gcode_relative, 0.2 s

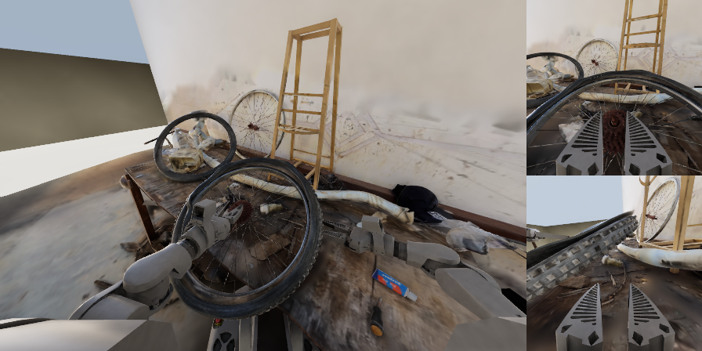R 329 -232 55, 60 75 -28, 75 -65 -12, 65. L 331 141 178, 92 -30 -25, -31 -95 0, 50. Base. Camera -117 26 578, 86 0 -50, 0 -100 0

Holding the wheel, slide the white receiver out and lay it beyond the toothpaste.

T1 G91 G1 X14.4 Y17.2 Z-6.4 A1.6 B-1.7 C1.9 S65.7
T2 G91 G1 X3.0 Y-1.1 Z-2.6 A0.2 B0.2 C-0.1 S50.6
